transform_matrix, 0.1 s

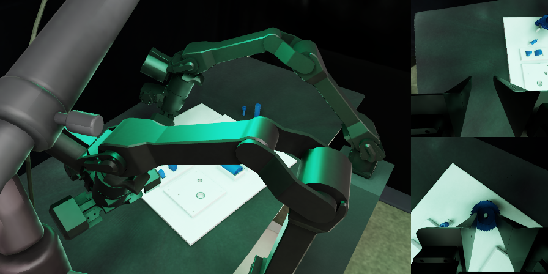R 495 -6 61, 38 19 -90, 44 -90 0, 28. L 339 306 133, 47 -9 -88, -20 -98 0, 40. Camera -68 533 652, 46 -62 -63, -80 -60 0
right matrix: 0.812 0.440 0.384 0.495 0.398 -0.898 0.187 -0.006 0.427 0.001 -0.904 0.061; gripper: 0.028
left matrix: 0.858 -0.195 0.474 0.339 -0.173 -0.981 -0.090 0.306 0.483 -0.005 -0.876 0.133; gripper: 0.040

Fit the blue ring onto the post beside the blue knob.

right matrix: 0.797 0.472 0.378 0.488 0.427 -0.882 0.201 0.016 0.428 0.001 -0.904 0.061; gripper: 0.000
left matrix: 0.859 -0.195 0.474 0.339 -0.173 -0.981 -0.089 0.306 0.482 -0.006 -0.876 0.133
